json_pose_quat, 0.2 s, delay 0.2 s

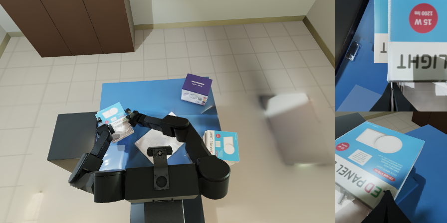R 534 232 121, 47 74 -48, 85 -53 1, 0. L 427 368 101, 28 13 -95, 46 -89 1, 2. Camera -139 -20 1330, 50 -3 -87, -7 -100 -1
{"right": {"position": [0.534, 0.232, 0.121], "rotation": [0.242, -0.751, -0.418, -0.451], "gripper": 0.000}, "left": {"position": [0.427, 0.368, 0.101], "rotation": [0.030, -0.960, -0.234, -0.151], "gripper": 0.002}}

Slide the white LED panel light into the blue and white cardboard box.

{"right": {"position": [0.531, 0.226, 0.108], "rotation": [0.242, -0.758, -0.418, -0.439]}, "left": {"position": [0.432, 0.371, 0.100], "rotation": [0.033, -0.960, -0.237, -0.147], "gripper": 0.000}}
